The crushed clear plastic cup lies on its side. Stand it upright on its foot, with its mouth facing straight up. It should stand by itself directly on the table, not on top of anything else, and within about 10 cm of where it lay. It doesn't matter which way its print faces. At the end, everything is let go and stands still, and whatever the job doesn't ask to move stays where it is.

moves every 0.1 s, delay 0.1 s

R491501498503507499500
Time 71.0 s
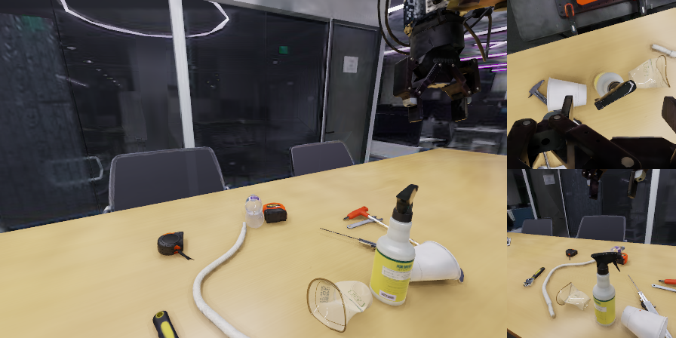C517 R583512348505596472401500484088e609443252

R482502497506514499500
R465509494511524497500
R452516489515531496500
R443526484517536494500
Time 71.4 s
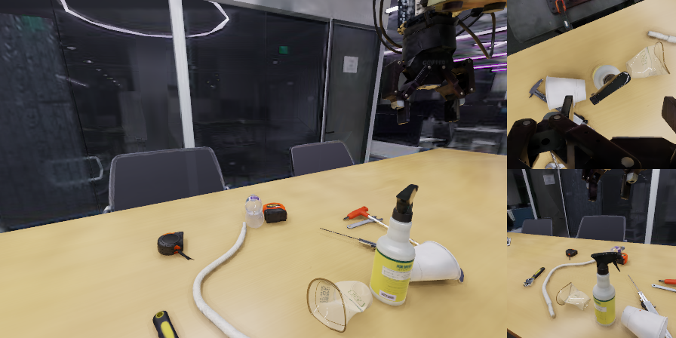C517 R577513349504597477400503498088e608443250

R441535481517538493500
R443547481517539492500
R447556483516540491500
R456567486514539489500
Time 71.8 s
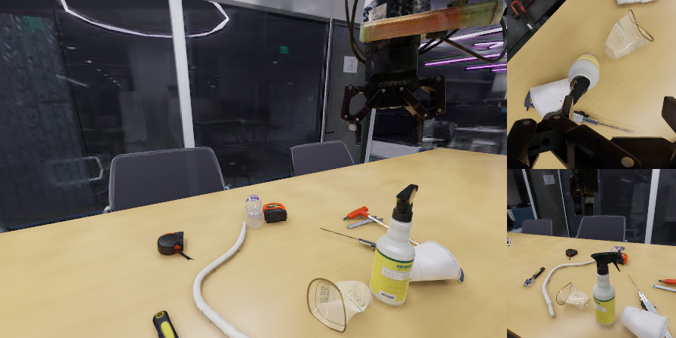C517 R558524346506599492407509535088e606443244

R464574489513539487500
R475581494511537485500
R482585497509536485500
R492588500507533486500
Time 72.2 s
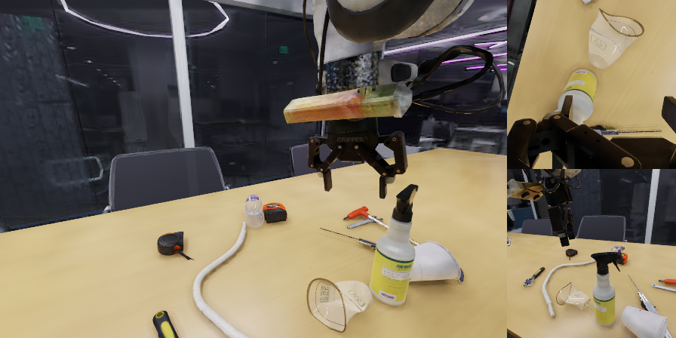C517 R545545340518598500428513569088e601443248

R498590502506532487500
R504580503504523491500
R506570503502515495500
R505544503501508498500
